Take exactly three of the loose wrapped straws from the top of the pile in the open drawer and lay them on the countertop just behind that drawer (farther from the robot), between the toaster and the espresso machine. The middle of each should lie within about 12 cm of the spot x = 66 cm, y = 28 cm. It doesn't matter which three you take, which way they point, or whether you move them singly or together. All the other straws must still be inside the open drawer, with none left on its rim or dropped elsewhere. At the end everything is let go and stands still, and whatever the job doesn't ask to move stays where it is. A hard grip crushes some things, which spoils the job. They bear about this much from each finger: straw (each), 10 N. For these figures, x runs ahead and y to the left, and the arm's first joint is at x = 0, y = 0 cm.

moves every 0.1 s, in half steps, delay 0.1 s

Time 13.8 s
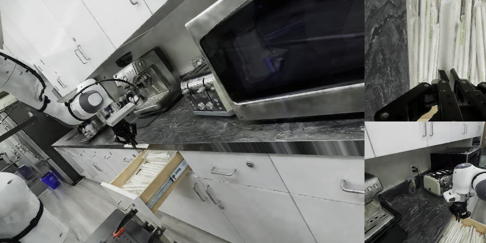C518 R395577476500600501429500430009e370442383

R593500603
R613502623
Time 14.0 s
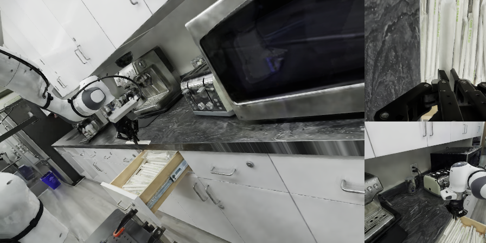C518 R399575481500600501429501430009e372444386

R624506634
R629510642
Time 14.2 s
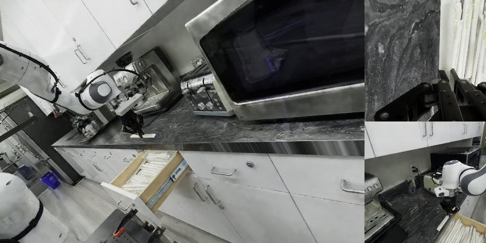C518 R406574489499600502428500430009e375447391

R627512642
R625512642496498496500
